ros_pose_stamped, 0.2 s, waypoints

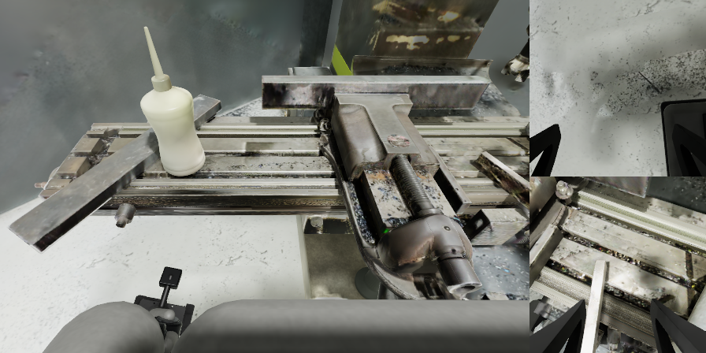R 387 -420 118, 65 31 -69, 42 -91 -1, 51. L 279 308 -360, 47 16 -87, -9 -97 -23, 89. Base. Camera 63 61 362, 69 0 -72, 0 -100 1
right_pose: {position: {x: 0.3871, y: -0.4200, z: 0.1181}, orientation: {x: -0.898, y: -0.197, z: -0.382, w: 0.091}}
right_gripper: {position: 0.0514}
left_pose: {position: {x: 0.2793, y: 0.3084, z: -0.3598}, orientation: {x: -0.964, y: 0.074, z: -0.235, w: 0.102}}
left_gripper: {position: 0.0894}
base: {forward: 0.0000, left: 0.0000, turn_left: 0.000}

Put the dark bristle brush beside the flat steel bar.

right_pose: {position: {x: 0.3855, y: -0.4750, z: 0.1147}, orientation: {x: -0.915, y: -0.161, z: -0.365, w: 0.067}}
right_gripper: {position: 0.0491}
left_pose: {position: {x: 0.2793, y: 0.3084, z: -0.3598}, orientation: {x: -0.964, y: 0.074, z: -0.234, w: 0.102}}
